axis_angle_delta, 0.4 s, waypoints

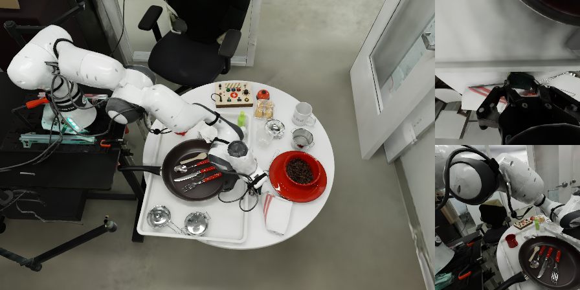R 764 -250 26, 30 -4 -95, 11 99 -1, 58. Camera 593 -792 1284, 0 52 -85, 100 0 0

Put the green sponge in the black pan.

position: -4.3 1.1 9.4; rotation: 0.27 0.96 0.07 2.9; gripper: 4.0
